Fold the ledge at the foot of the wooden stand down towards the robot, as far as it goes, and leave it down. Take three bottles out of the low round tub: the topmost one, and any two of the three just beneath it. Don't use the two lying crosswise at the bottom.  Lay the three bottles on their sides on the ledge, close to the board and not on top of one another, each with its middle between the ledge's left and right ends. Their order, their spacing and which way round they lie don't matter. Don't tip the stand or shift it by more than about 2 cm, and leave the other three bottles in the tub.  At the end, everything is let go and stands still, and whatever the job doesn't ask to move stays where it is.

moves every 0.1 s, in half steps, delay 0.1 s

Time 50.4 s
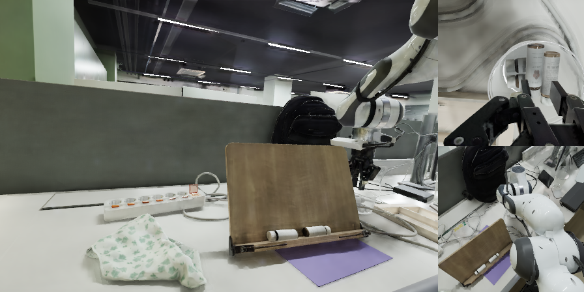C508 R636557448500600500478500598030e606451338

hold
R499526496500494500500
R495550494500488500500
R496562495500490500500
R498564501502494499500
R504550507505496496500
R505536512505498496500
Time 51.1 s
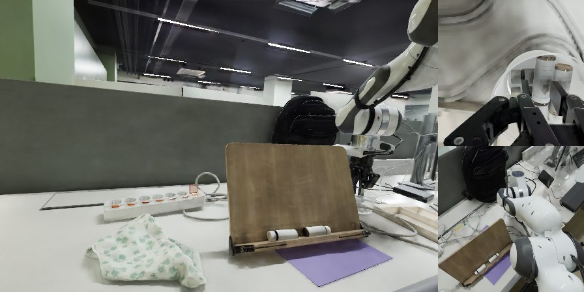C508 R634565445498600497474502596030e607454339

R509524513506498495500
R509522511503498495500
R509524511503498495500
R508528509503498495500
R508532509503500495500
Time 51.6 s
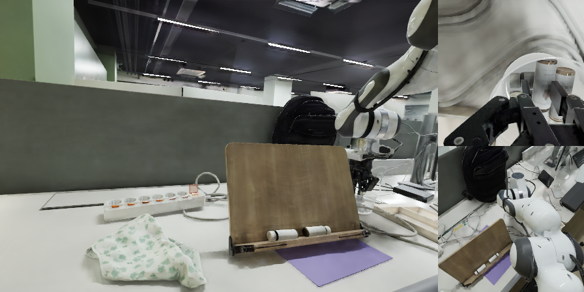C508 R634567446498600498473501596030e607455340

R509532511503500495500
R512526514505500493500
R513518515508500493500
R513512518508500493470
R514510517506500492470
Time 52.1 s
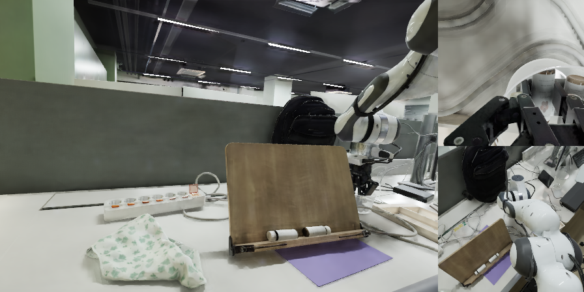C508 R634571445497600497473502596029e607457340

R513506515505500493472
R515504514505500493478
R513480512505500493478
R511456507505500493478
R512430505503498495490
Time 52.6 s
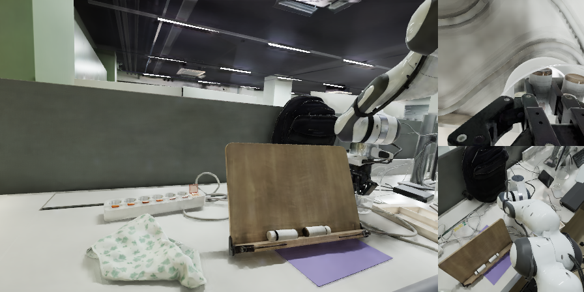C508 R634571446498600498473501596022e607457340

R510408502502498493490
R506398495
R501394486
R497424481
R495454478
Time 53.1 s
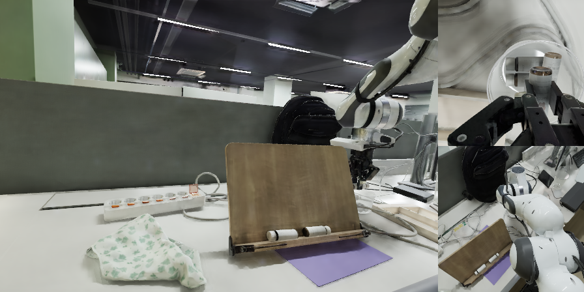C508 R636556449501600502473499596022e606451338

R495480478
R495494478
R496496480
R496494483
R497492484
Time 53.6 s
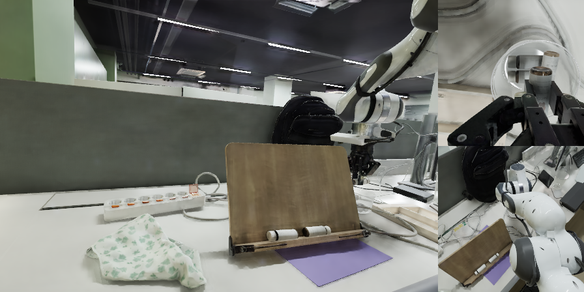C508 R635553448501600501472499596022e606448338

R500490487
R501492492
R502496496
R500500500
hold
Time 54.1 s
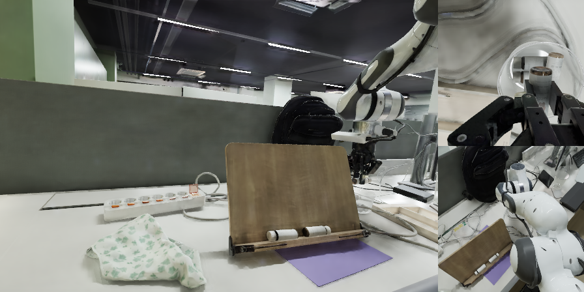C508 R635551446501600500472501596022e606445336

R500504503
R498502504
R498502504
R500502506
R501502504
R501502504
R501502504
R507500478
R515498453
R521496429
R524492414504500502490
R519488405507498502490
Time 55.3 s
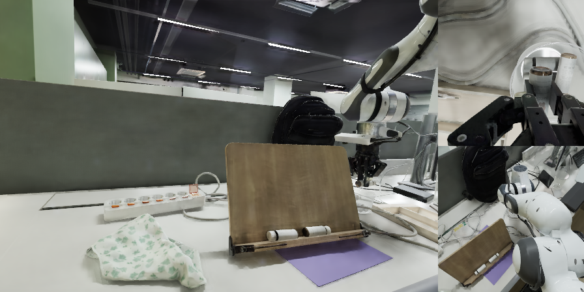C508 R637553441501600498473502596022e607442334

R509486400510498502490
R501486397510498502490
R494486395510496502490
R490488396510496502490
R485488397511496504490
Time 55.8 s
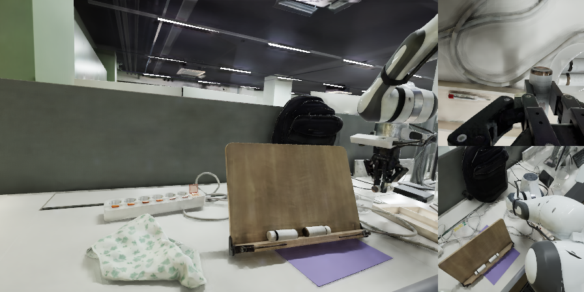C508 R641552425500600502473498596022e609429325

R481488398513498502490
R477488399513498502490
R469490403511498501490
R463490405511498501490
R456490412511498501490
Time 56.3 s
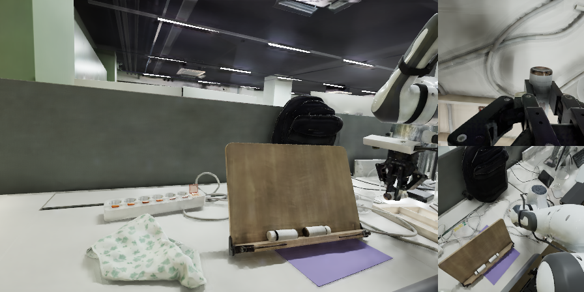C508 R638553408497600506472494596022e608419315

R451490415513498500490
R446490422513498500490
R442492426513498500490
R438492434513498500490
R435492440513498500490
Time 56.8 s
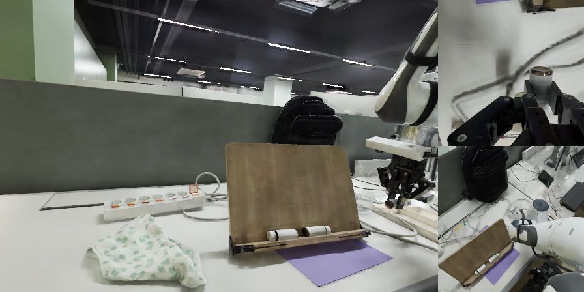C508 R627554395495599510471489595022e603411307

R433492449511498498490
R431494454510500499490
R431494462509500498490
R432494466507500496490
R430494473506502495490
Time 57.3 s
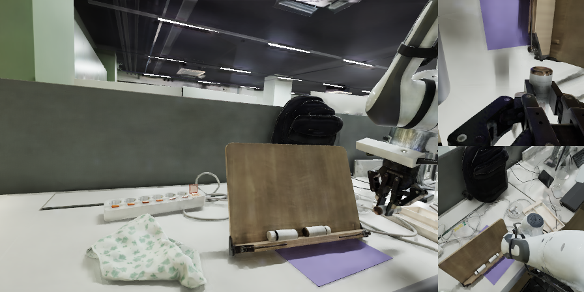C508 R612556386493599513470485594022e598407303

R426494479506504495490
R422494486506504498490
R421494488506504498490
R423496493506504498490
R422496495506506498490
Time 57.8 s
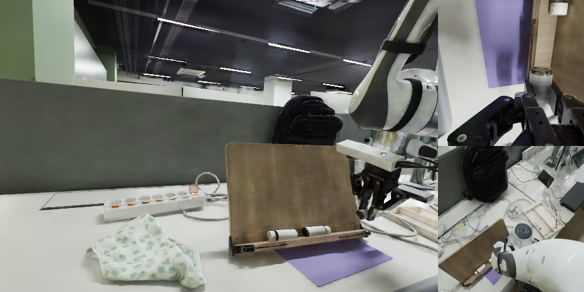C508 R596557381494599513469485594022e592405303

R445512510507506496490
R471530525506506495490
R495540528506504495490
R505548530506502498490
R508544528
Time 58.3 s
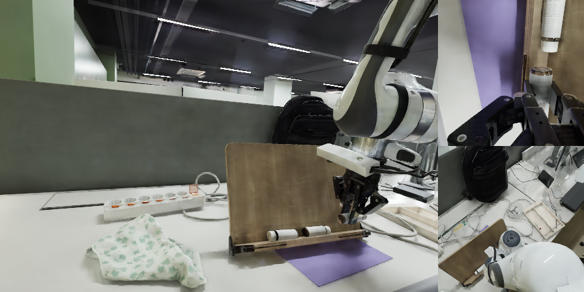C508 R586561381495599514470485594022e587406306

R511538528
R511530525
R508524525
R507516523504502499514
R508510522504502499508
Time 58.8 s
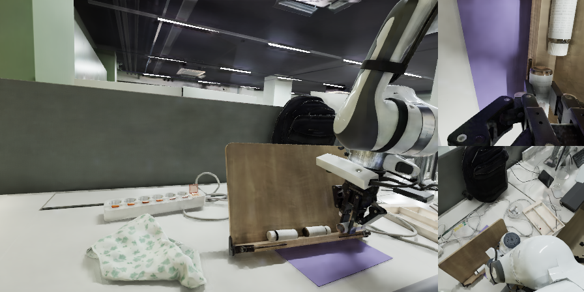C508 R587566381495599514470485594022e589409312

R508494519506502498508
R512482516506502498500
R512454508
R513428502
R517412483503502497520
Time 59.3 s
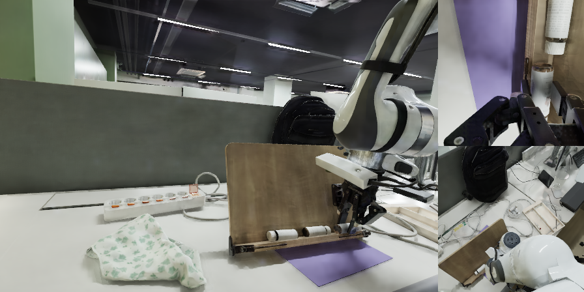C508 R587565382495599515470484594030e589409310

R524406461500502497520
R529410441500500497540
R532414430500500497540
R527438442500498494539
R523460462499498493531
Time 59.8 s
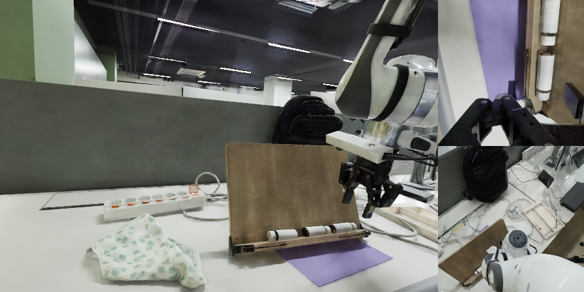C508 R589551376493598516472482594062e584401296

R514478480500498494522
R511488491500498497514
R509492498502500499505
R508494501
R507494502
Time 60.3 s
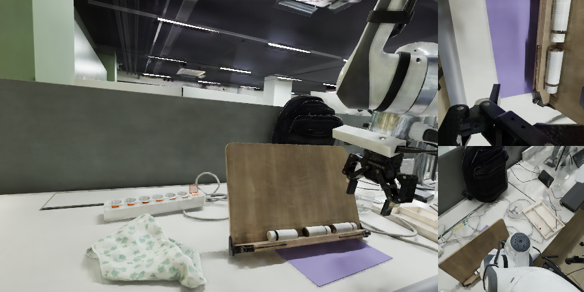C508 R590548373495599516471483594088e578398290

R504494502
R501496502
hold
hold
hold
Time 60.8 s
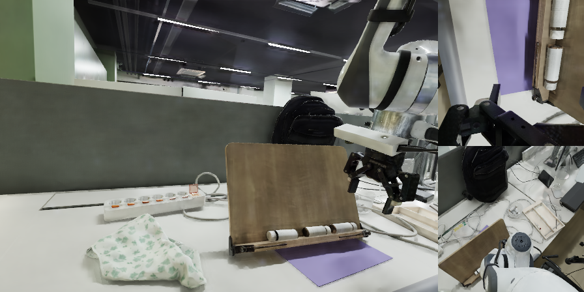C508 R591547373496599516471483594088e578398290

hold
hold
hold
hold
hold
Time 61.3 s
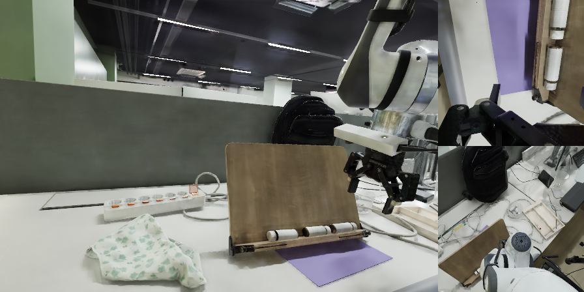C508 R591547373496599516471483594088e577398290

hold
hold
hold
hold
hold
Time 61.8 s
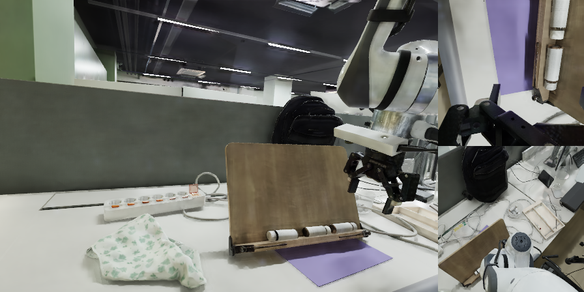C508 R591547373496599516471483594088e577398290

hold
hold
hold
hold
hold
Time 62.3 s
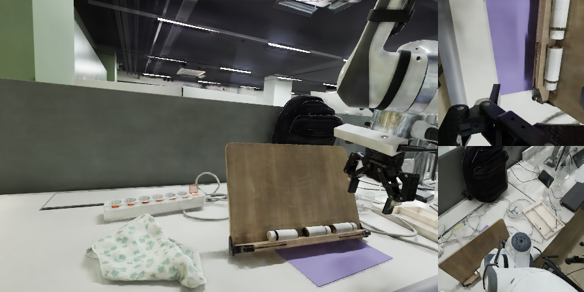C508 R591547373496599516471483594088e577398290

done
